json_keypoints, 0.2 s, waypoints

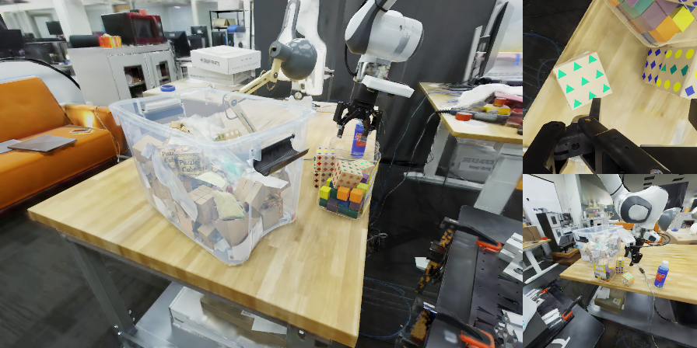R 503 -244 137, 2 31 -95, 65 72 25, 79. Camera 241 499 433, 56 -66 -49, -77 -64 -2
{"arm": {"points": [500.5, -281.2, 250.6, 471.2, -279.3, 124.1, 535.5, -208.3, 149.1]}}

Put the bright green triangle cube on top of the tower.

{"arm": {"points": [471.5, -277.8, 244.4, 445.9, -301.3, 119.3, 495.1, -216.2, 132.5]}}
